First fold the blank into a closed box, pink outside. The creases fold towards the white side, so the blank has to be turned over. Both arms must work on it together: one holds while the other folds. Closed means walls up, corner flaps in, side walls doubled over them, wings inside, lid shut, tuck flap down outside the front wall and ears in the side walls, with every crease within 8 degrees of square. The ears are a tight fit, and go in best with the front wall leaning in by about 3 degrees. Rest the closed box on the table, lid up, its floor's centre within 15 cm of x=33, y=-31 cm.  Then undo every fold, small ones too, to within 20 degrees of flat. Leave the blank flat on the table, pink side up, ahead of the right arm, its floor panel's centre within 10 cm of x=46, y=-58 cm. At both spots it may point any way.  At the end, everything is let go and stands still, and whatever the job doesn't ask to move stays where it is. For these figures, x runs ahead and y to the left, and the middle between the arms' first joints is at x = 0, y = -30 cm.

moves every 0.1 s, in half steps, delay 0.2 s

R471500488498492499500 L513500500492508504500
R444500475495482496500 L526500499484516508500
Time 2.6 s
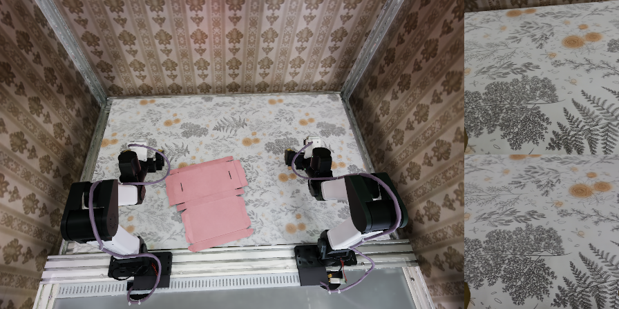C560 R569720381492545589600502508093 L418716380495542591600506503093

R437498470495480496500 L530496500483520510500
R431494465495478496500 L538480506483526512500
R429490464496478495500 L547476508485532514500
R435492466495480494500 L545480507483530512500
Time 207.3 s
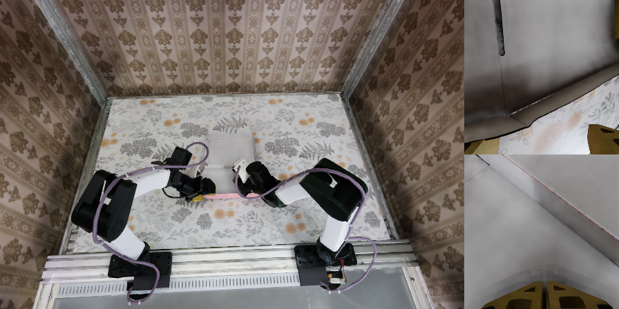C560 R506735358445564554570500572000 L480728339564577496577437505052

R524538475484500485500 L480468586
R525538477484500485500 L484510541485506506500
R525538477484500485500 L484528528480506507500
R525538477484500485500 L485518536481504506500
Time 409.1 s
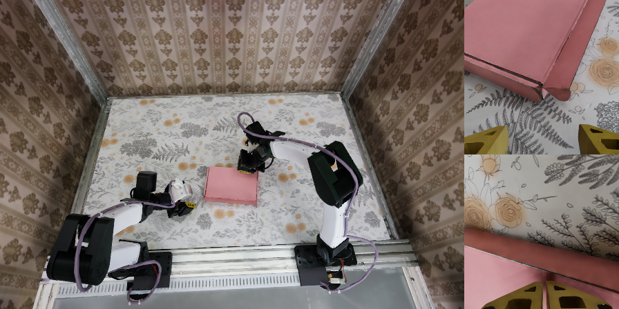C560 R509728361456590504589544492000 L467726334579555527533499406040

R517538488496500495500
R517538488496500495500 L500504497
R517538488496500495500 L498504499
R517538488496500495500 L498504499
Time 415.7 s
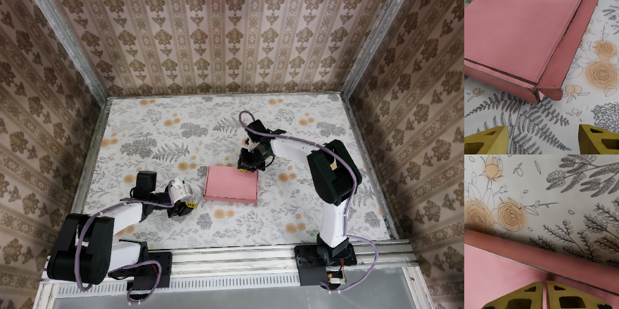C560 R509728363454589502588546492000 L467725334580554527532499405040

R526538509500502490500
R526538509500502490500
R526538509500502490500
R526538509500502490500
R526538509500502490500
R526538509501502488500
R526538509501502488500
R522532507501502488500
R518526506500502490500
R515520504500502490500
R510514503501502488500
R506508502503502490500
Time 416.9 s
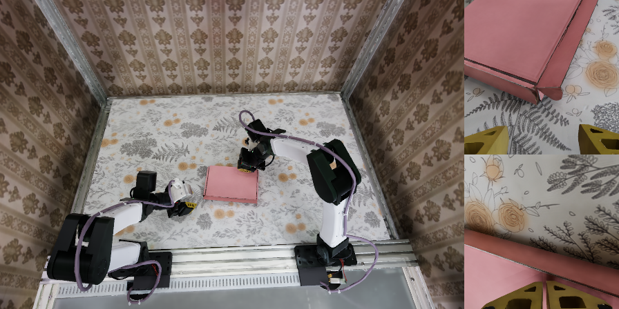C560 R509728363454589501588546492000 L467725334580554527532499405040

R506502502502502491500
R506474502500502493500
R505446504499502494500
R500450493501486496500
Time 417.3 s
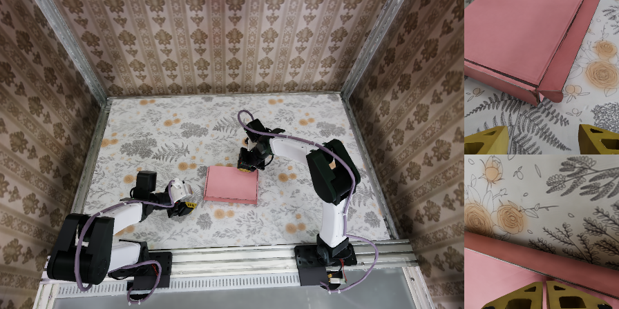C560 R509727363456590502590544492000 L467725334580554527532499405040

R500464477502470497500
R502482461502454494500
R502488451502446494500
R495488454502440497514
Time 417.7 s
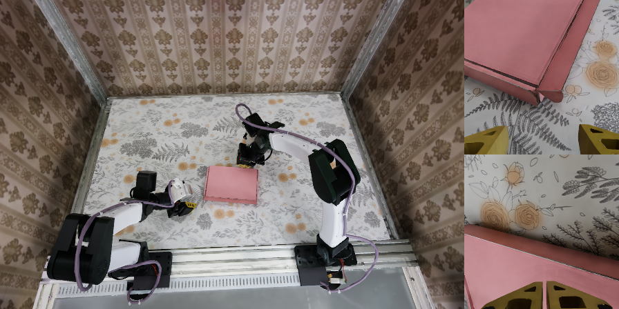C560 R509722363458591499591542500000 L467725334580554527532499405040

R495492454501438498506
R495498451500436500505
R496500449498436499500
R497500448497436500505
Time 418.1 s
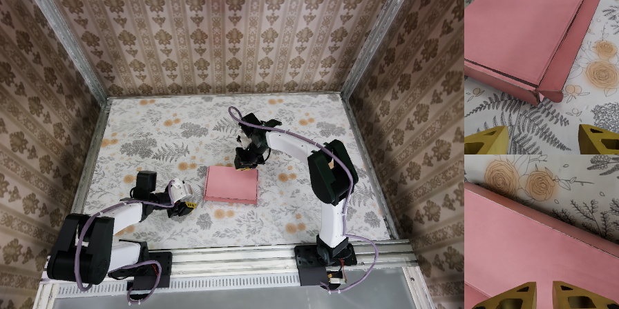C560 R508720358462592491589539525004 L467725334580554527532499405040

R496498449497436500500
R496498449497438500505
R497498448496438499500
R497498448496438499505
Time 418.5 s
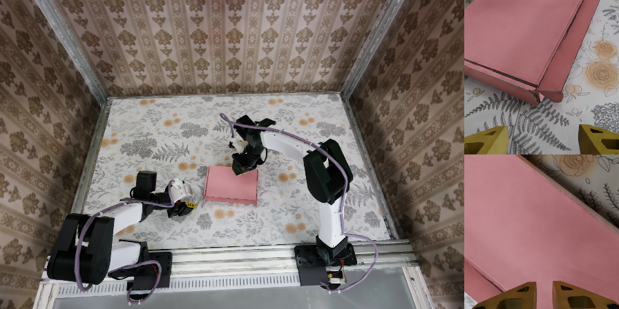C560 R507720353468593482578537550009 L467725334580554527532499405040

R501498448497438498500
R503500450497438498505
R505500451498438496500
R508500453496438495505
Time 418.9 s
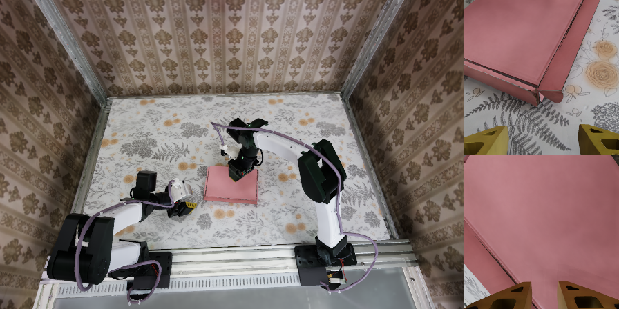C560 R506719348474593474561536570015 L467725334580554527532499405040

R509500454498438493500
R514502465498454493500
R517502465498458493500
R517502468498462493500
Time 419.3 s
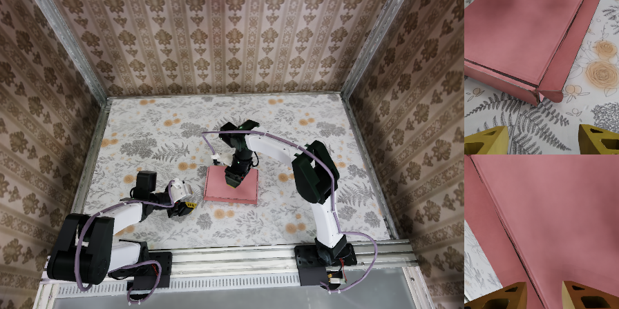C560 R504719343482594470542535584020 L467725334580554527532499405040

R513500470498462493500
R512500477496470495500
R512502477495472494506
R515502476495470494506
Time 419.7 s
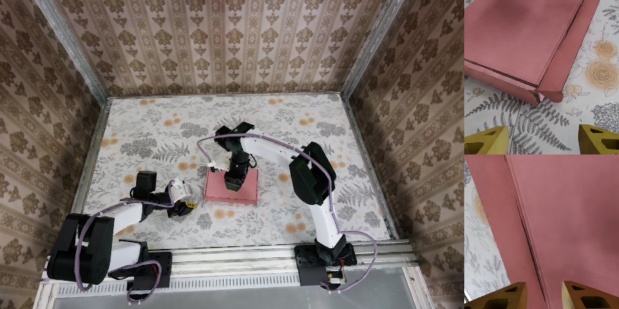C560 R504719340488594468526534591020 L467725334580554527532499405040

R513502472496468492500
R513502470496468492500
R515500476495476494500
R518500483495486494500
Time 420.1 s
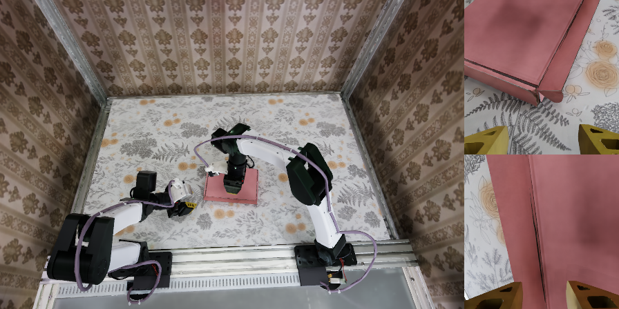C560 R503719338493594468514533593026 L467725334580554527532499405040

R518500489495492494500
R517502490495494494500
R517502490494494495500
R517500490494496495506
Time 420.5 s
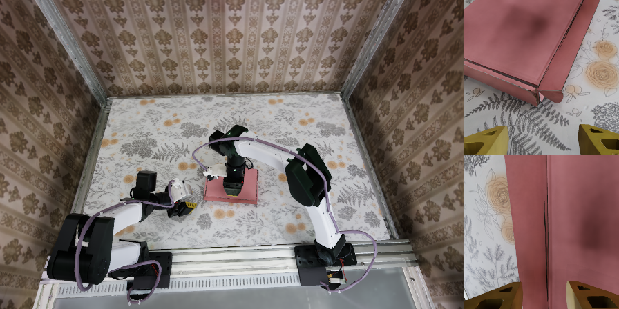C560 R503719338495595468510533594026 L467725334580554527532499405040

R514500491494496495506
R510502493495498496500
R506502495
hold
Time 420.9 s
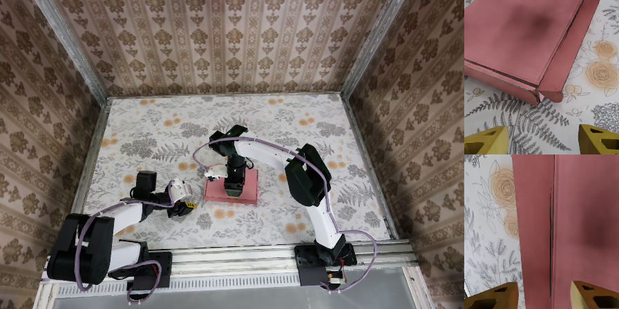C560 R505719336498594466509534593031 L467725334580554527532499405040

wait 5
R506512499
R511524498
R515536496
R513538502
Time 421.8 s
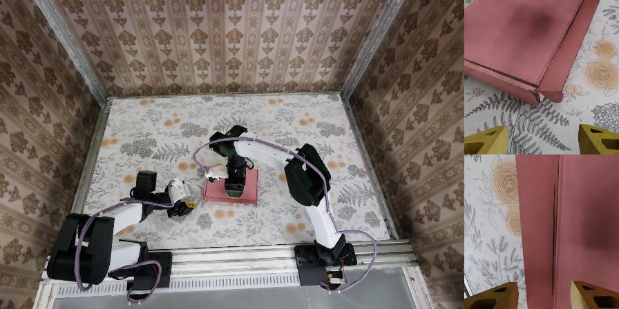C560 R506720335499593464509536593031 L467725334580554527532499405040

R503526510505500506500
R496520515507502508500
R492516517508502509500
R495518516507502508500
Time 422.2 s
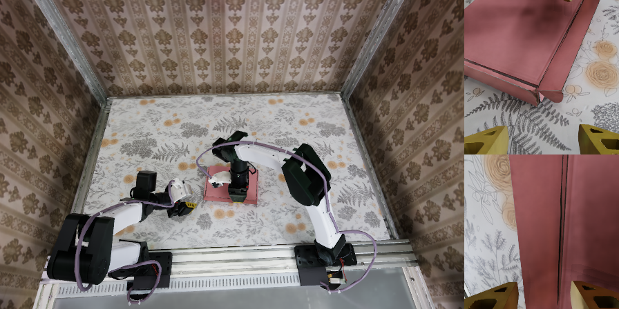C560 R509725334502593462509538592031 L467725334580554527532499405040

R496520515505502506500
R496514515506502505500
R496512512506500505500
R496512512509500504500
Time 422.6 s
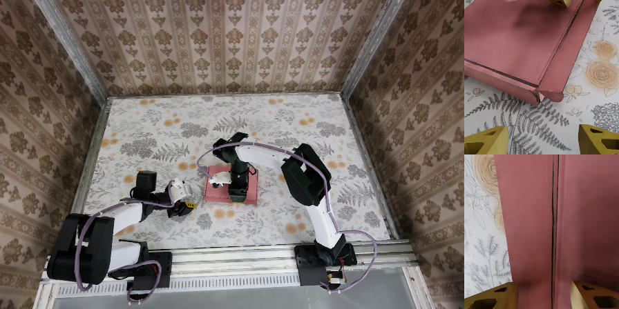C560 R509726334500593463509537593031 L467725334580554527532499405040

R497512510515500504500
R497512510519500504500
R497512510523500502500
R497512510524502501500
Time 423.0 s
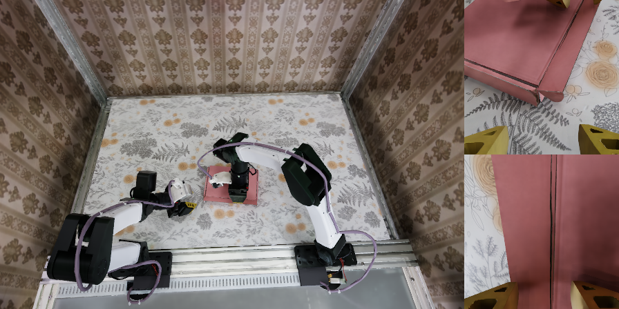C560 R509727334499593464509536593031 L467725334580554527532499405040

R497512510527502498500
R497512510527504498500
R497512510527504498500
R497512510526504499500
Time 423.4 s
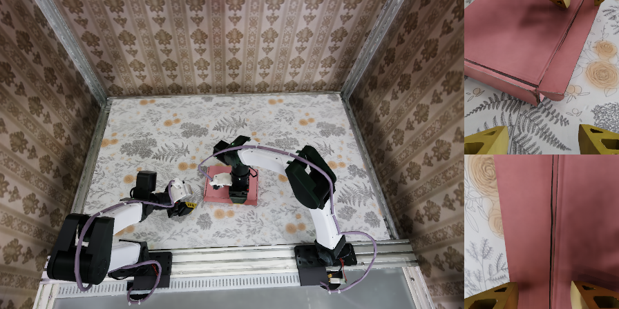C560 R509727334499596472508528596031 L467725334580554527532499405040

R497512510524504501500
R497512510523504500500
R497512510523504500500
R498512509523504500500
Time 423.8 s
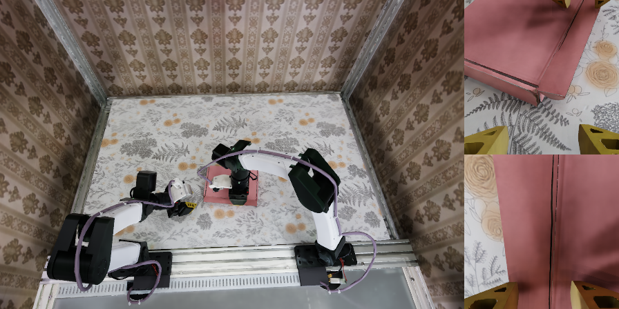C560 R509727334500598479507521598031 L467725334580554527532499405040

R498512509523506500500
R498512509523506500500
R497512508523506500500
R498512509523506500500
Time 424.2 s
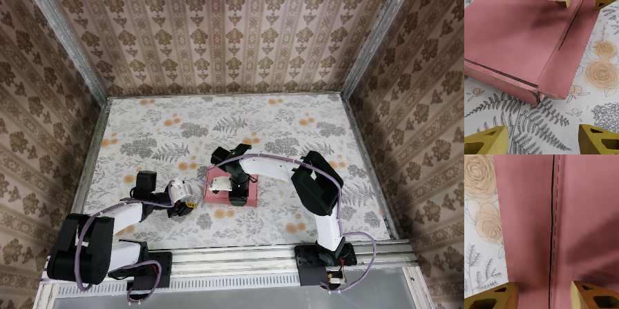C560 R509728334501599486507514599031 L467725334580554527532499405040

R498512509523506500500
R498512509519506502500
R497510508514506501500
R497510508512506501500
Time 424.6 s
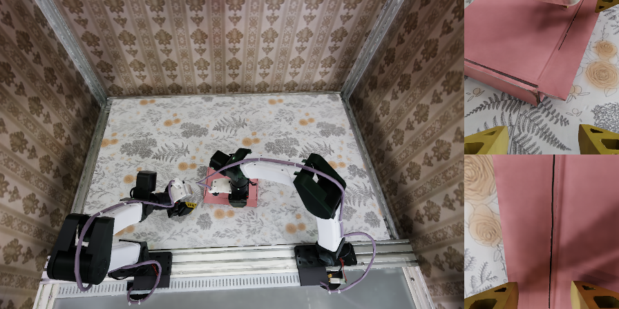C560 R509728334502600493507507600031 L467725334580554527532499405040

R497510508509506502500
R497510508509506502500
R497510508506506502500
R498510506506504502500
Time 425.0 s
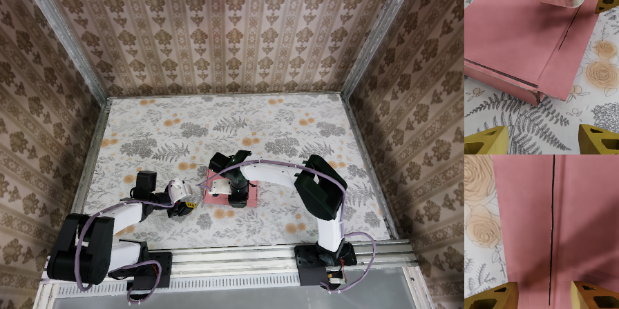C560 R509728334502600496507504600031 L467725334580554527532499405040

R498510506506504502500
R498510506506504502500
R498510506506504502500
R497508508506504502500
R497508508506504502500
R498510506506504502500
R498510506506504502500
R498510506506504502500
R497508508506504502500
R497508508506504502500
R497508508506504502500
R498506506506504502500
R499504504506504502500
R499502504506504502500
R500500503506504502500
R500478503506504502500
R500456503504504501500
R500456513502520504500
R500458523498534509500
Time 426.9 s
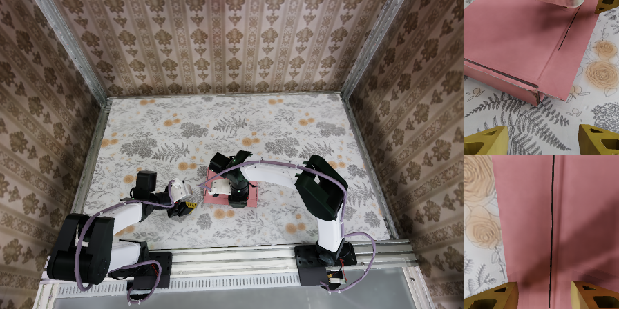C560 R509728334502600496507504600031 L467725334580554527532499405040

R493462535499546514500
R493466542497552518500
R489468542494556521500
R483470540493556522500
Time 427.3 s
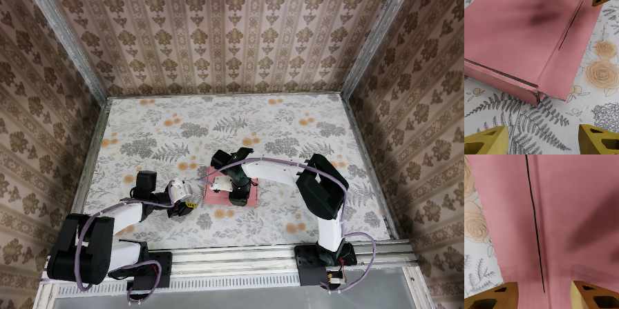C560 R511726335502600495520505598031 L467725334580554527532499405040

R481472538493556522500
R477474540495556524500
R475476543495556524495
R472478547496556525495
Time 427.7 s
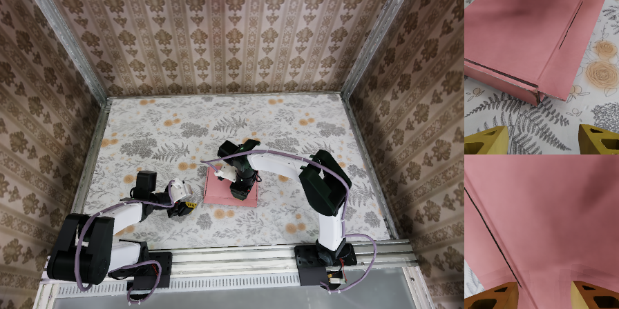C560 R512725340496599490547511588031 L467725334580554527532499405040

R470478550497556528494
R469478551497556528500
R470480553495556526495
R470480553496556525500
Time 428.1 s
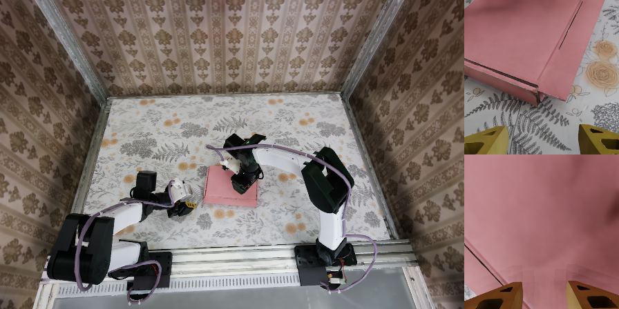C560 R512725343489599489565516574025 L467725334580554527532499405040

R470482553496556525495
R469482554496556525500
R471484555496556525495
R473486555496556525500
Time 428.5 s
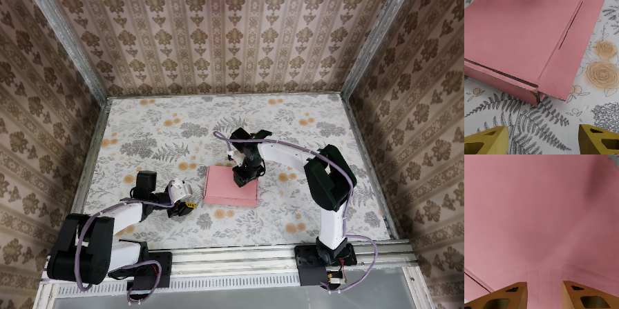C560 R512724348479597490582523552018 L467725334580554527532499405040

R475486556496558525495
R476488555495558524500
R480490553495556524500
R481492551493556522500
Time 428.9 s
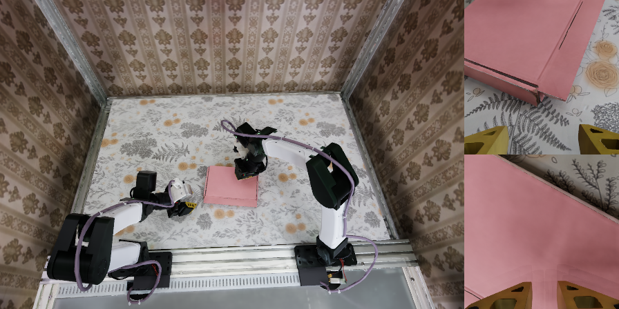C560 R511724353472596493590529531013 L467725334580554527532499405040

R483494550493556522500
R484494551493556522500
R484510538496542519494
R484522531498526516494
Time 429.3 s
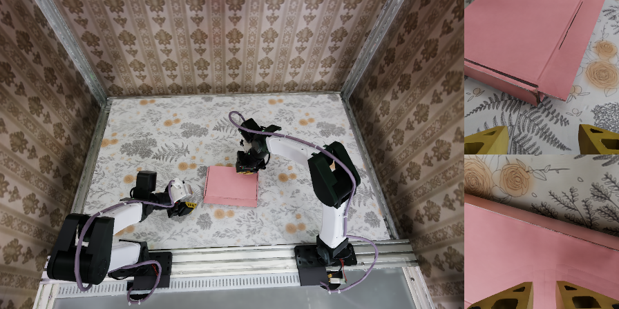C560 R510724359465593498593536503012 L467725334580554527532499405040

R483522522500514513500
R486516519503508512496
R488506519506506512500
R490506517506506512500
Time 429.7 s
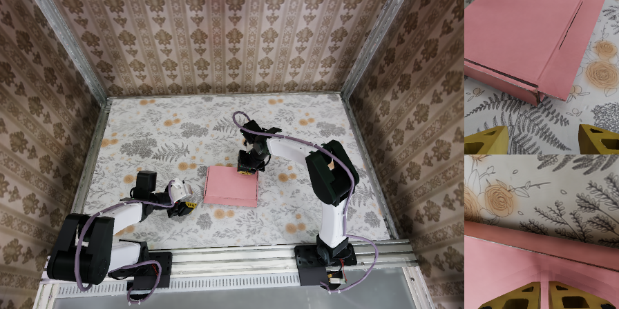C560 R510727360463593499593537493001 L467725334580554527532499405040

R491510516507506510500
R492514514508504509500
R495518514507504508500
R496522512506504505500
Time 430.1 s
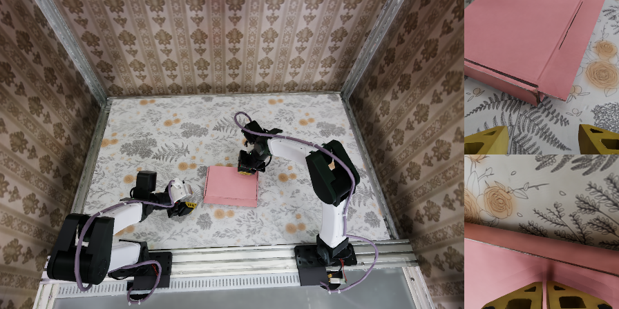C560 R510728360460592499592539492000 L467725334580554527532499405040

R498526509506504505500
R500530507505504504500
R501534508503504502500
R501532508
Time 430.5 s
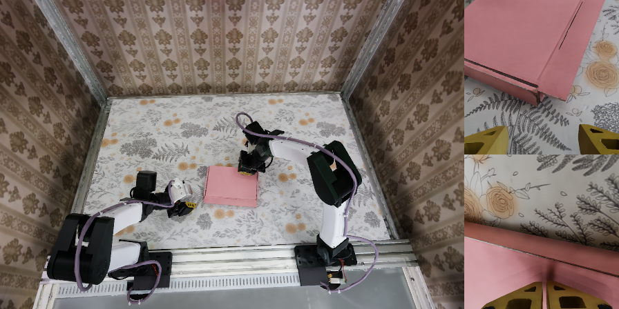C560 R510728360458591500591541492000 L467725334580554527532499405040

R502532507
R501532508
R501532508
R504532508
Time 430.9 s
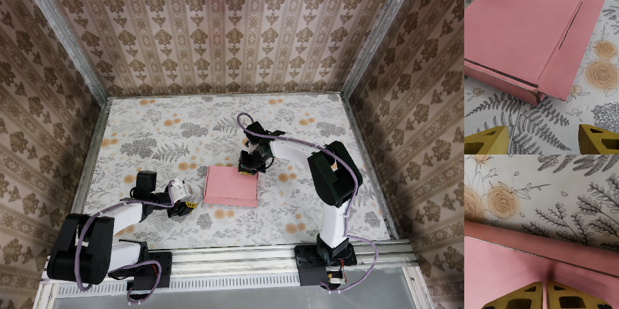C560 R510728360457590501590543492000 L467725334580554527532499405040

R503532510
R504532508
R502532507
R502532507
R504532508
R504534505
R503534502
R503534500
R504536498
R504536495
R505536494
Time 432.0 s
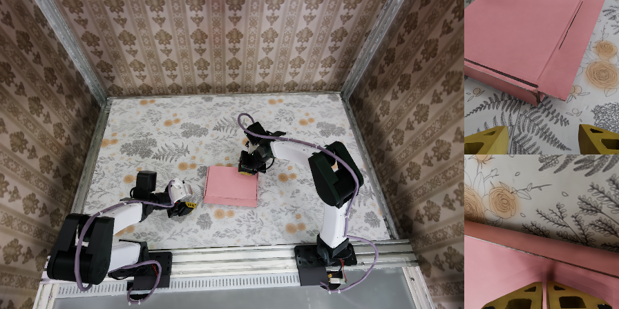C560 R510728360456590502590544492000 L467725334580554527532499405040

R505538494
R505538494
R505536494499504494500
R505536494499504494500
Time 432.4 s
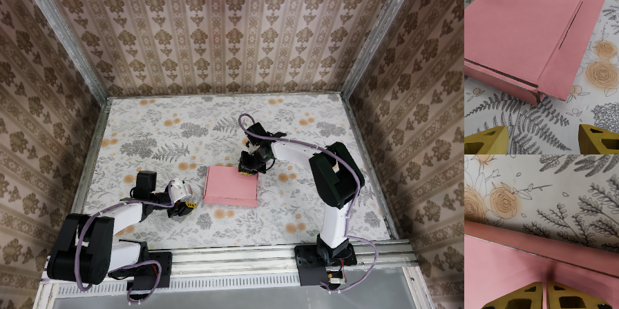C560 R510728360456590503589544493000 L467725334580554527532499405040

R505538494499504494500
R505538494498502493500
R505538494498502493500
R505536494498502493500
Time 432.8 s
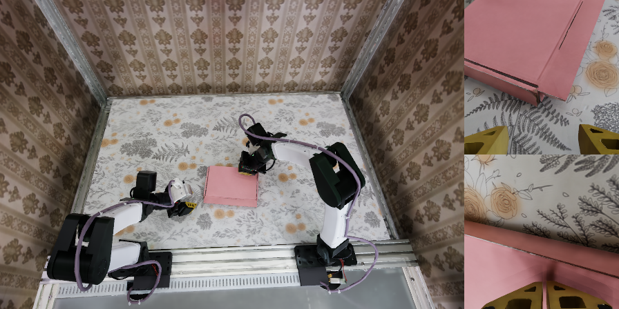C560 R510728360455589503589545493000 L467725334580554527532499405040

R505536494498502493500
R505538494498502493500
R504538491498502493500
R505538486498502493500
R506538485498502493500
R505540484498502493500
R506540482496502492500
R506540482496502492500
R506540482496502492500
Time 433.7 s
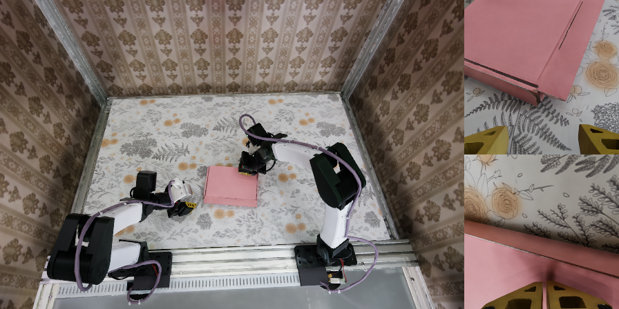C560 R510728360455589504589546493000 L467725334580554527532499405040

R505540484496502492500
R505540484494502491500
R506540482494502491500
R506540482494502491500
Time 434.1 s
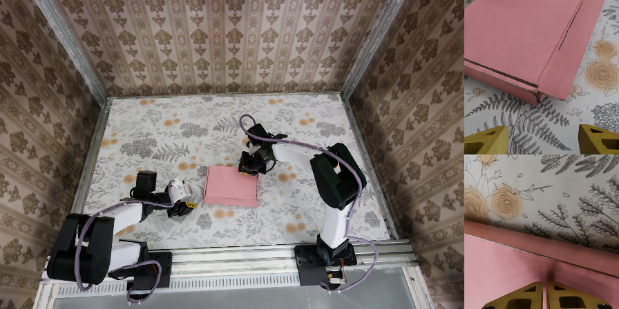C560 R510728360454589504589546492000 L467725334580554527532499405040

R505540484494502491500
R505540484494502491500
R506540482494502491500
R507540480494502491500
R508542479494502491500
R508542476494502491500
R509544474494502491500
R511544473494500491500
R512544471494500491500
R512544471493500490500
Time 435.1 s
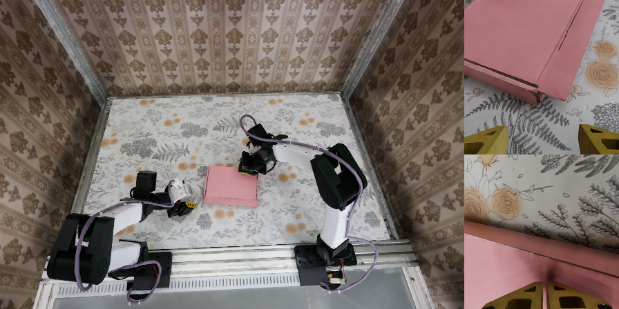C560 R510728360454588506588547493000 L467725334580554527532499405040

R509544472493500490500
R511544473491500488500
R511544473491500488500
R511544473491500488500
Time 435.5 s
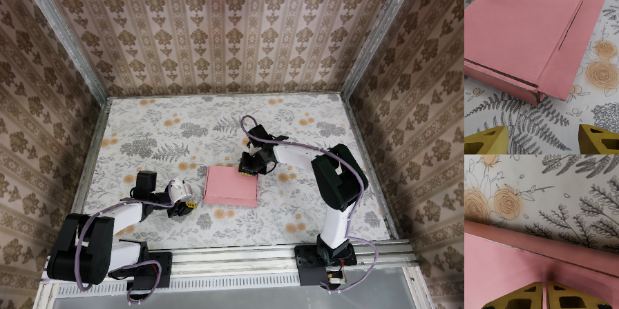C560 R510728360453588507588547493000 L467725334580554527532499405040

R511544473491500488500
R511544473491500488500
R511544473491500488500
R511544473491500488500
R511544473491500488500
R510544470491500488500
R511546468491500488500
R513546467491500488500
R514548465491500488500
R513548462491500488500
R515550461490500487500
R515550461488500486500
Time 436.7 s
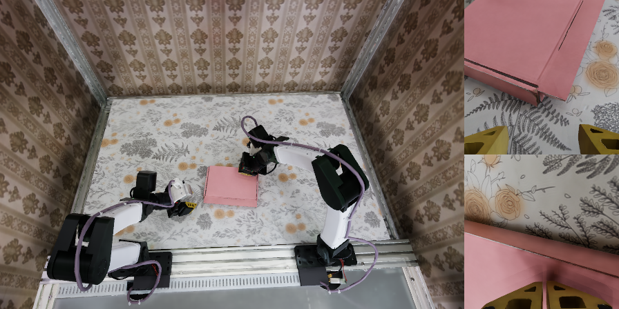C560 R510728360452587508587548494000 L467725334580554527532499405040

R515550461488500486500
R515550461488500486500
R515550461488500486500
R515550461486500485500
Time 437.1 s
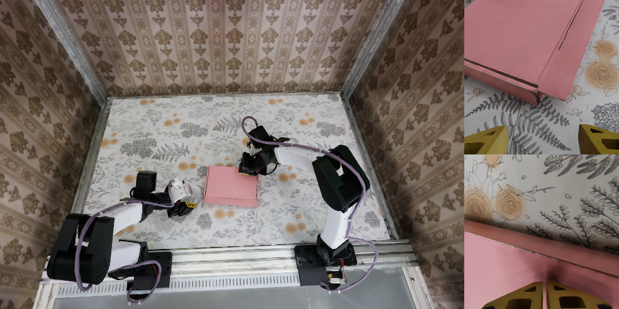C560 R510728360452587509587549494000 L467725334580554527532499405040

R515550461486500485500
R515550461486500485500
R515550461486500485500
R515550461486500485500
R515550461486500485500
R511540468486500485500
R508530479486500485500
R505522486486500485500
R501512496487500488500
R498504503488500489500
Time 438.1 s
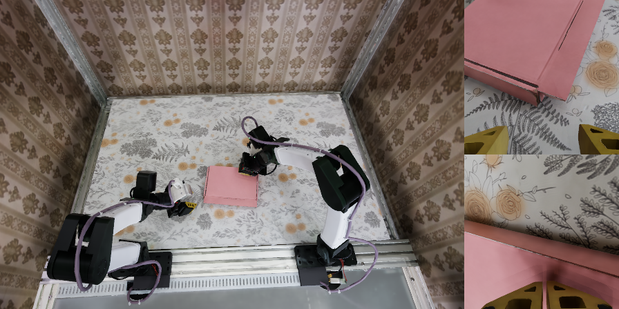C560 R510728360453588507588547493000 L467725334580554527532499405040

R494494511492500491500
R493492512488490489500
R494490511485480486500
R494490511484470485500
